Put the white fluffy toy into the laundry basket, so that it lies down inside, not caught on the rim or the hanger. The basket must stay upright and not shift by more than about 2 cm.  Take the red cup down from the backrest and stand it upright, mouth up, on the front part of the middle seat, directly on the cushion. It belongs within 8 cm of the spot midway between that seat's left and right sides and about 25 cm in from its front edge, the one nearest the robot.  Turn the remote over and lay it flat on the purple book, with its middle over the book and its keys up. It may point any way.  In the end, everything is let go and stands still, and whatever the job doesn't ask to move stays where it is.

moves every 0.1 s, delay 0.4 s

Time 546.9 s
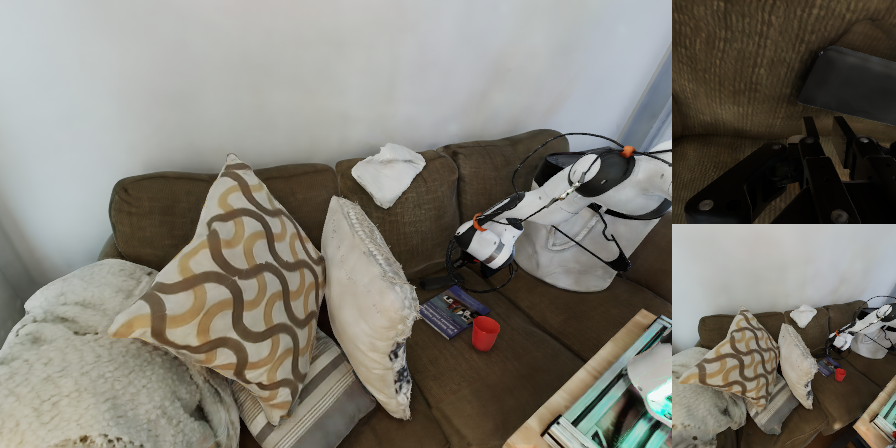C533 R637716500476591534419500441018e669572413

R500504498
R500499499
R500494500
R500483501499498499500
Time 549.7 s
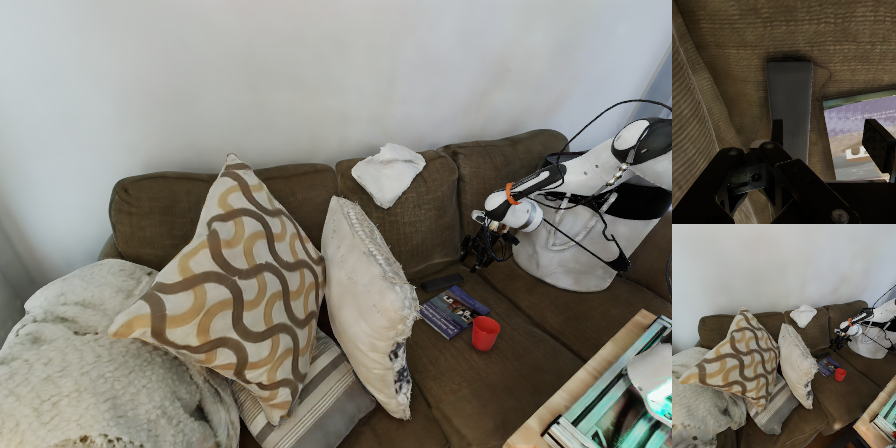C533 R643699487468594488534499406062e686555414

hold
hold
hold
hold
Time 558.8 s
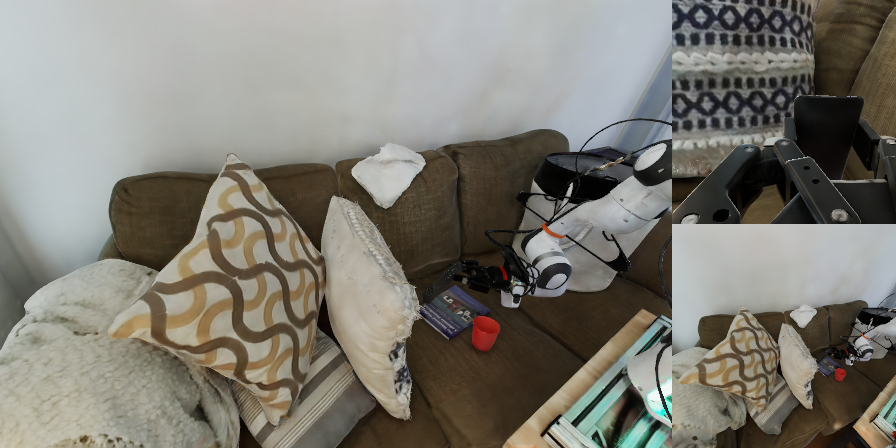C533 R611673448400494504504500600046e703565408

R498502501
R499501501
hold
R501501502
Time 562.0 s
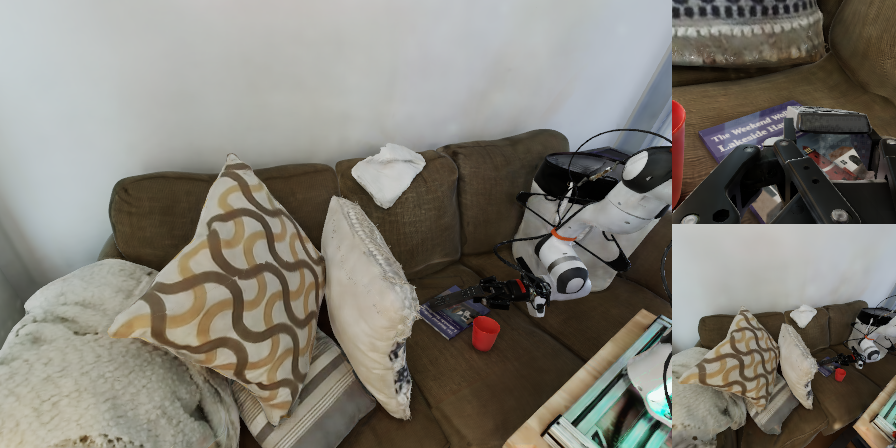C533 R635699448404527504504500600046e698566410

R504524496499500493490
R503521496499500494490
R503520496499500495490
R502518495499501496490
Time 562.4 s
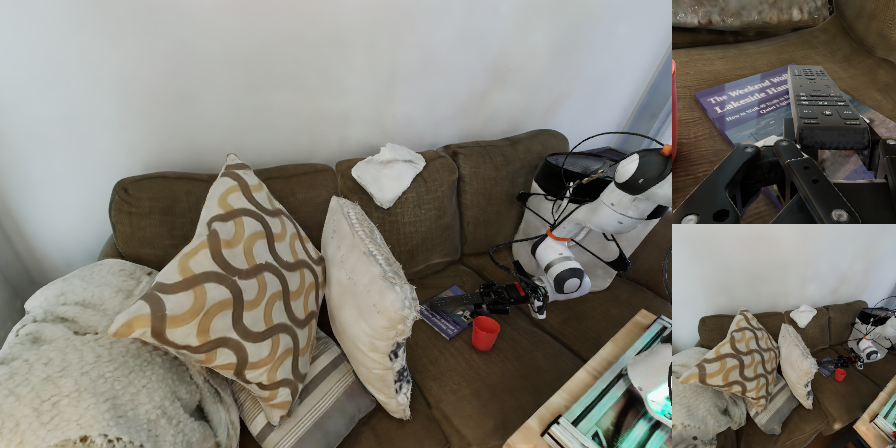C533 R637705448407535503504500600046e696567411

R502517495499501496490
R502516495499501496490
R501514496499501497490
R499509497
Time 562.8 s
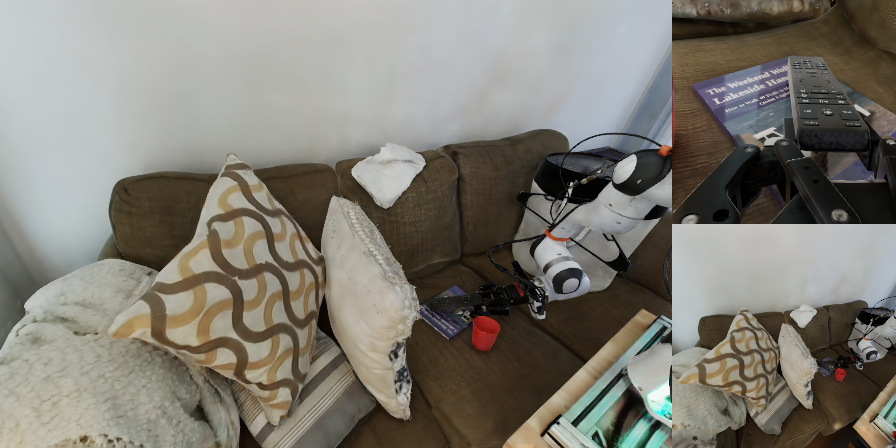C533 R637707448407537503503499600046e695567411

R498505498
R498501499
R499498501
R500497501
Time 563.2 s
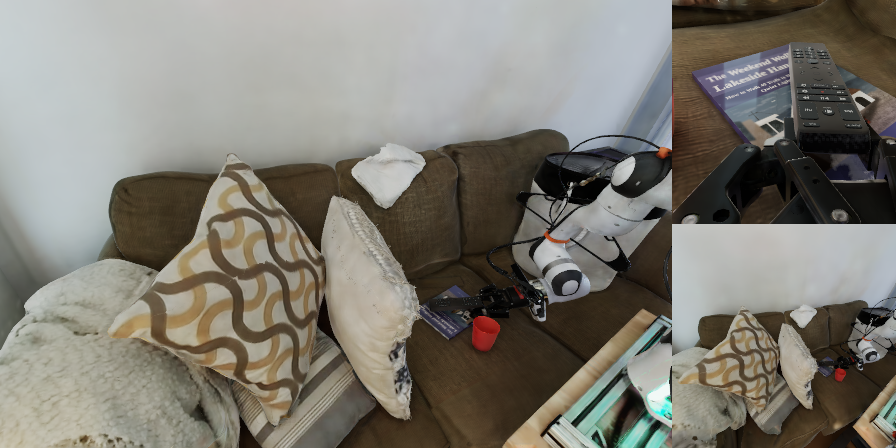C533 R638710447409540504504500600046e695568411

R500497502
R500497502
R500497502
R501497501
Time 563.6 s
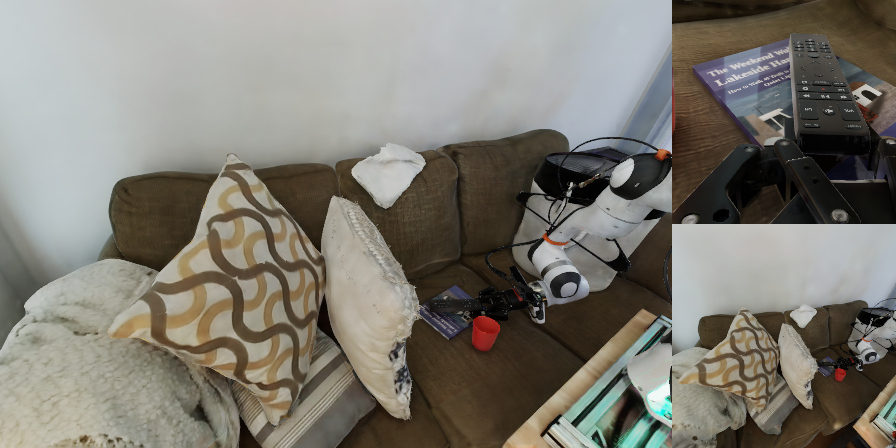C533 R638712446409541504504500600046e694570410

R501497501
R501497500
R501497500
R501497500
R501497500
R501497500
R501497500
R501497500
R501497500
R500497500
R499497499
R498498498
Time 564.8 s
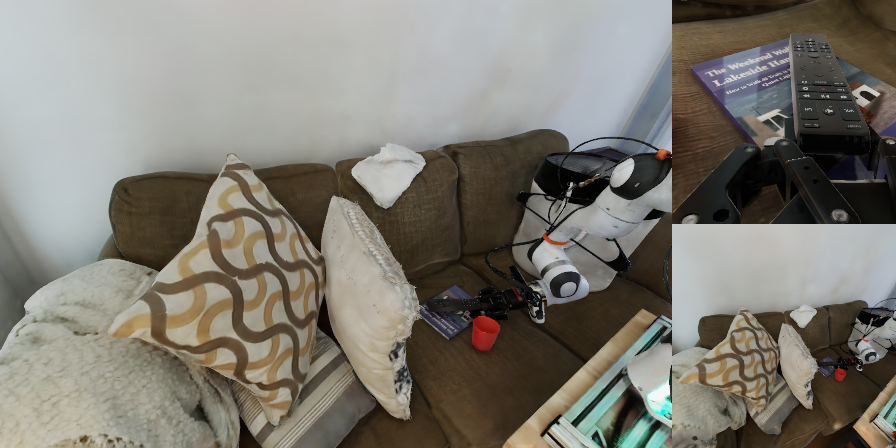C533 R638712447409541504504500600046e695570410

R498498498
R499498498
R500499498
R500499498
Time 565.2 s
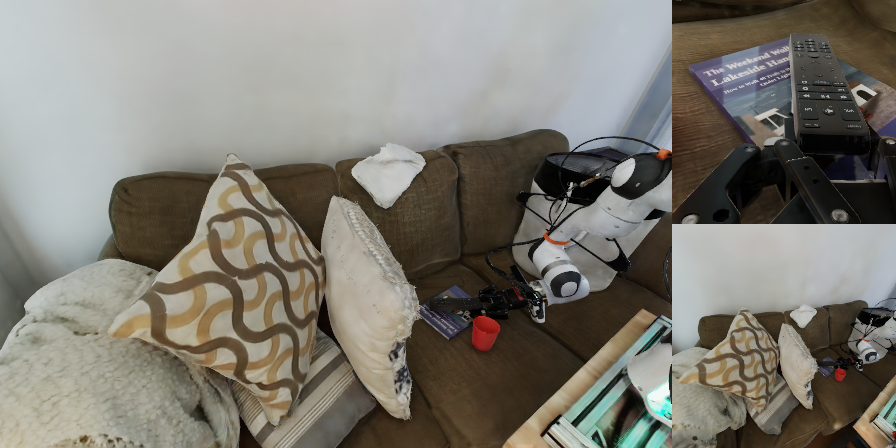C533 R638711447409541504504500600046e695569410

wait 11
R500500500500499500514
R500500500500499500513
R500500500500500500513
R501502500500500499507
R501503499
R501503499
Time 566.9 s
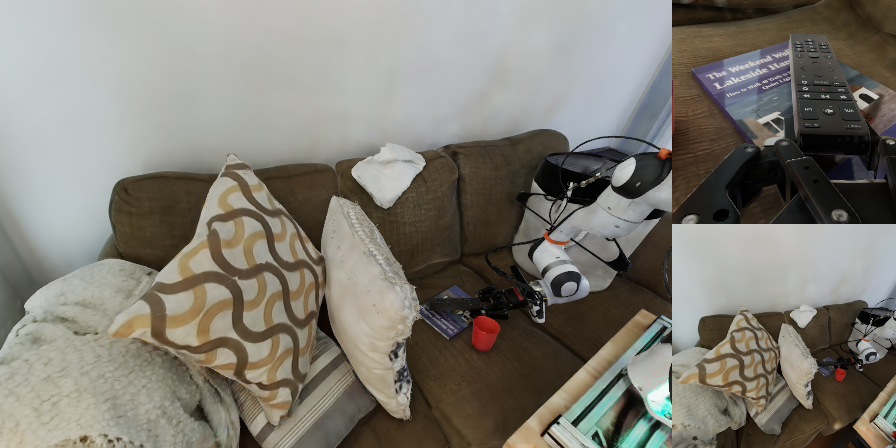C533 R637710447408540504504500600051e695569410

R500502500
R500502500
R500502500
R500502500
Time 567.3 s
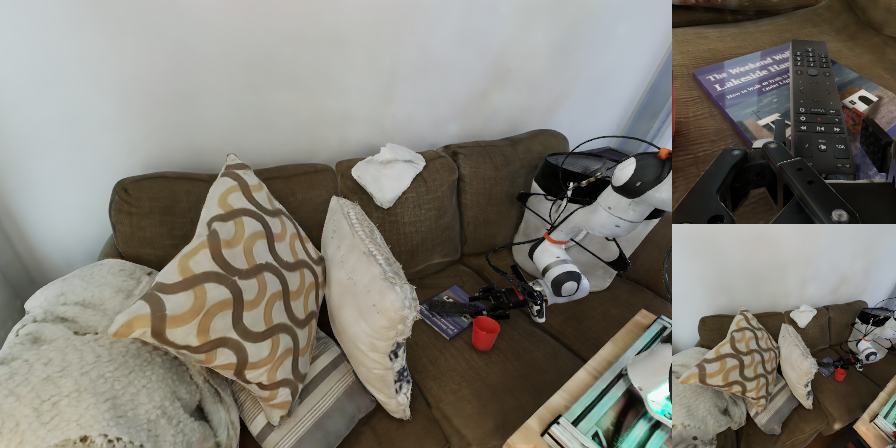C533 R638710447408540504504500600058e695569410

R500502500
R500501500500500499513
R500500501500500499513
R500490501500500499512
R499479501
R496463501500500493500
R494449501499500487500
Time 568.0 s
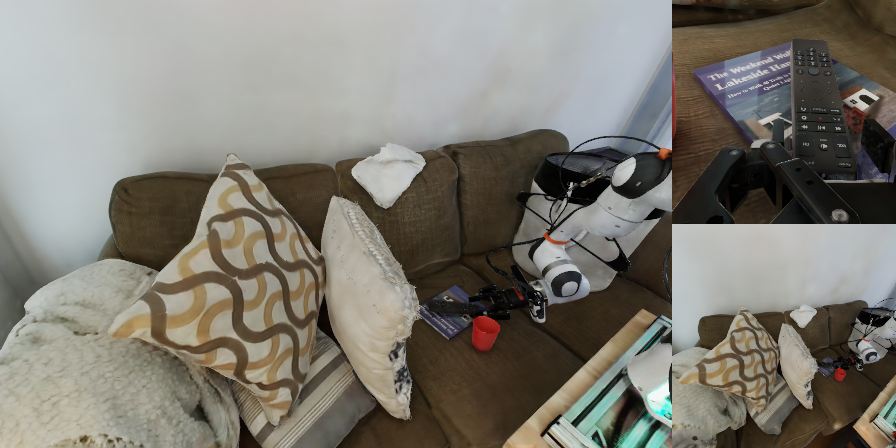C533 R638710447408540504504500600070e695568411

R487437501499500476512
R481428498499499467512
R480434494498498468514
R482442489497498473505
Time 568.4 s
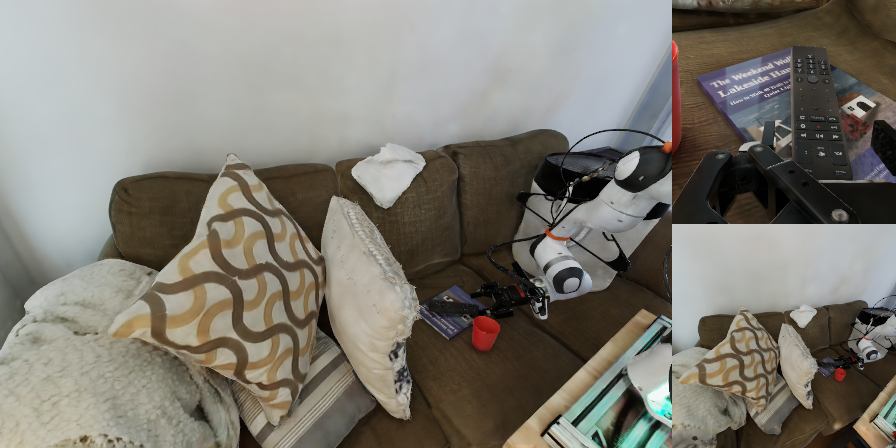C533 R638706447410543503504500600072e694562411

R490461489497500483500
R498479491498502491500
R504493494499503497500
R506500498499503500500
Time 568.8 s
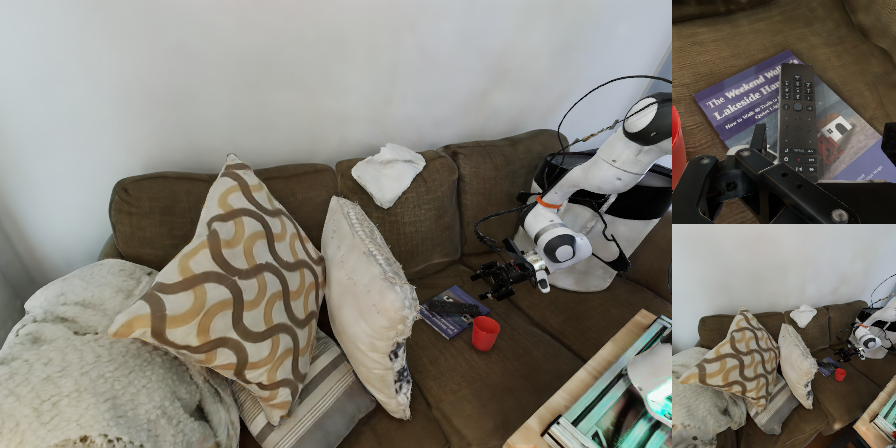C533 R634690450425566503503499600086e684537412

R504502502500503501500
R501501505500503501500
R499500505
R497500504
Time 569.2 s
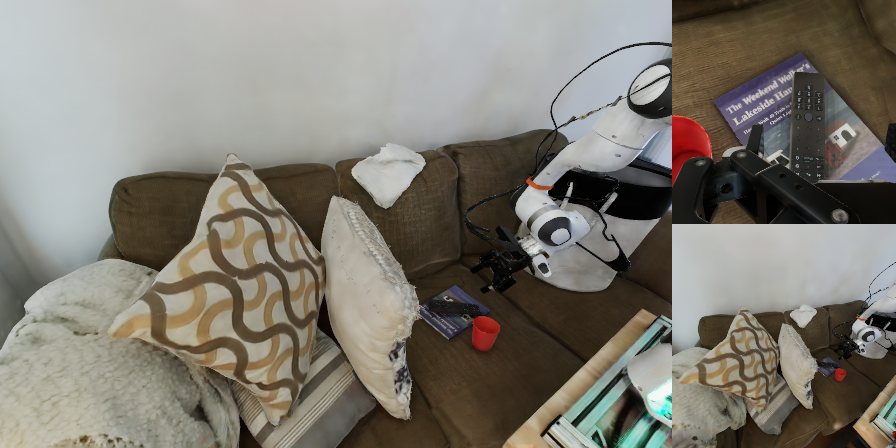C533 R631683446434575500500500600088e675524409

R496500504
R496500503
R497501503
R499501503
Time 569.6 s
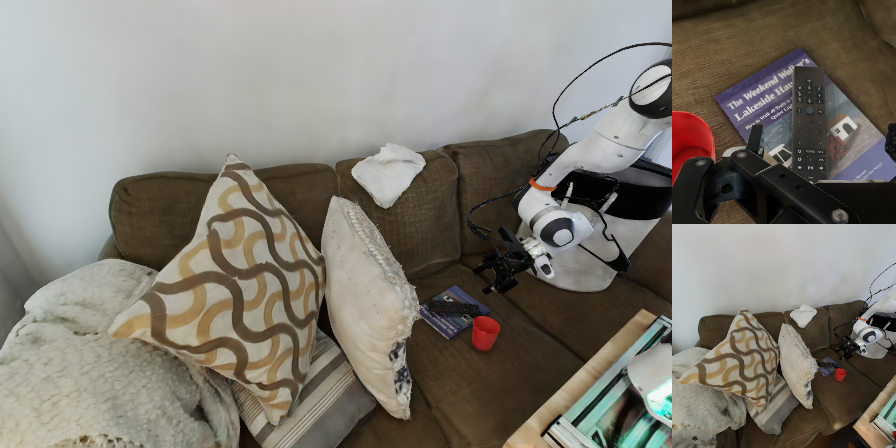C533 R633683446434575501503501600088e676524409

R500501503
R500502502
R500502501
R500502500
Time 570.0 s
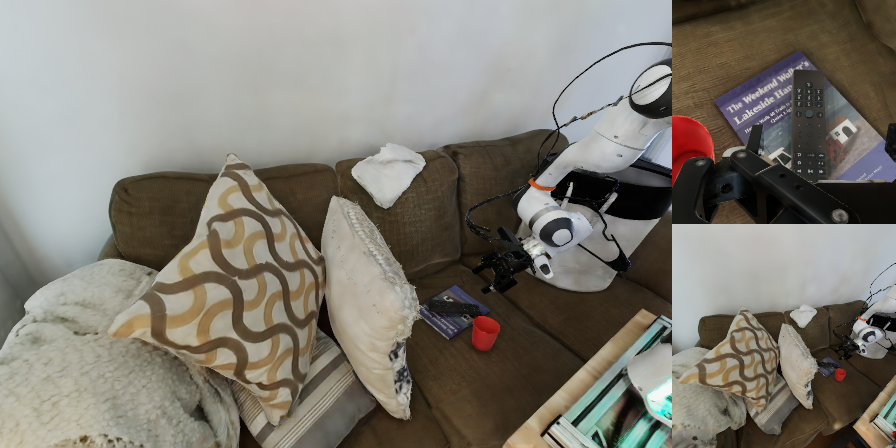C533 R632682446433574502503501600088e676524409

R500502500
hold
hold
hold
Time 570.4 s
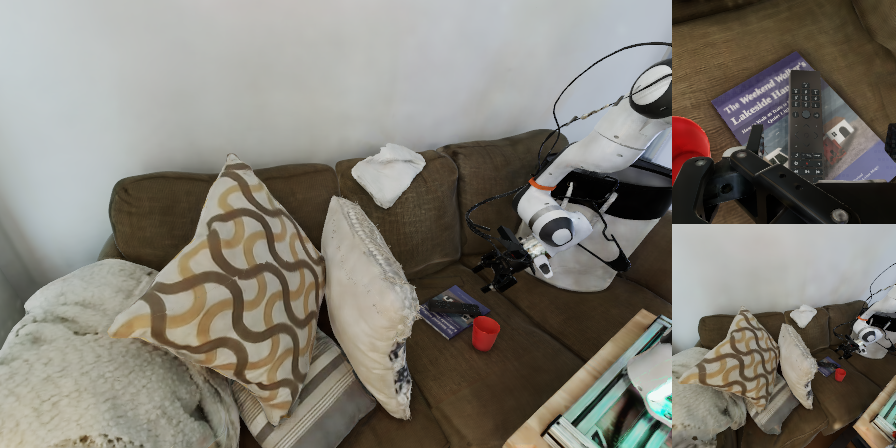C533 R632682447433574502503500600088e676524409

hold
hold
hold
hold
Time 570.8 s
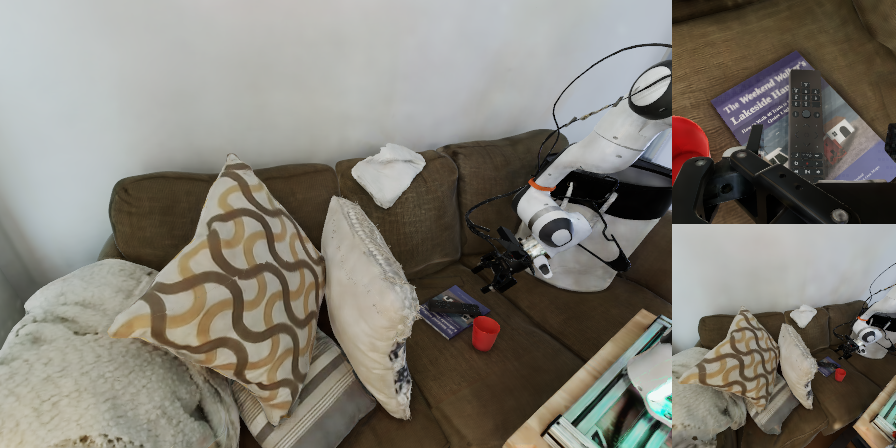C533 R632683447433574502504501600088e676524410

hold
hold
hold
hold
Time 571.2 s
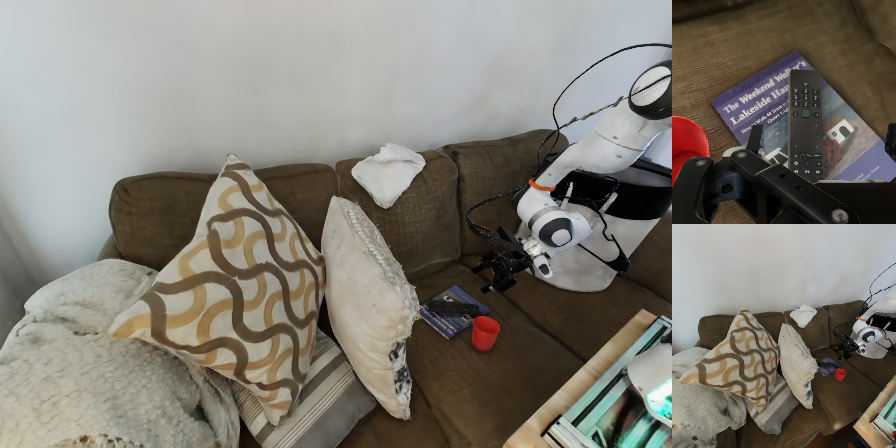C533 R632683447433574502504500600088e676524410

hold
hold
hold
hold
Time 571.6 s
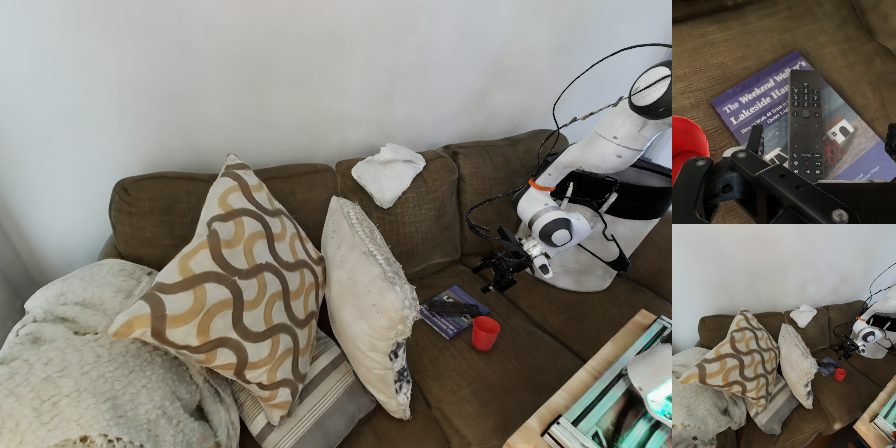C533 R632683447433574502503500600088e676524410

done
